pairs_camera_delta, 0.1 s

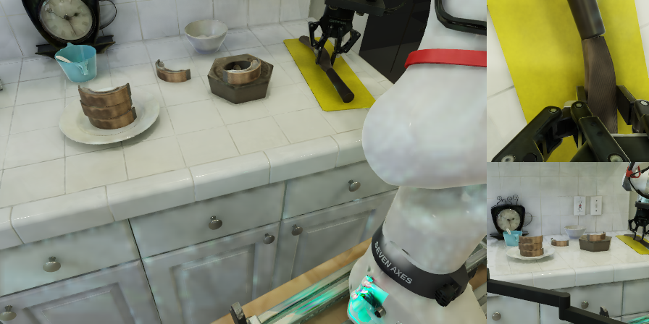R 218 -271 988, -17 84 51, -98 -17 -6, 35. Camera 714, 1 -73 -69

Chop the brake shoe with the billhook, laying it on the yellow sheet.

position x=+0 y=+1 z=+1 grip=+25
